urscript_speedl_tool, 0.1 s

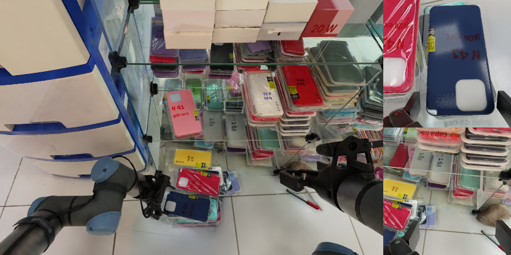R 269 520 182, -7 82 57, 99 -1 13, 88. L -79 833 160, 54 83 -12, -22 0 -98, 88. Camera 916, 0 87 50, 100 0 0

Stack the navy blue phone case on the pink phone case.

speedl(in_tool([0.000, 0.000, 0.000, 0.00, 0.00, 0.00]), a=5) # right
rq_move(0) # right
speedl(in_tool([0.002, -0.001, -0.004, 0.00, 0.00, 0.00]), a=5) # left
rq_move(5) # left
